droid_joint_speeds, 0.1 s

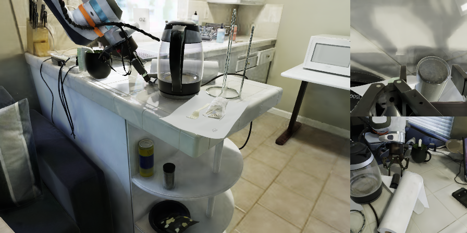R joints 27 28 -2 -97 -39 130 92, 687 218 30, 39 -36 -85, 68 74 -1, 61. Camera 44 -370 281, 74 51 -44, 58 -81 3

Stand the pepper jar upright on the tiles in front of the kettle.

[-0.01, 0.02, 0.00, 0.01, 0.00, 0.01, 0.00, 0.31]
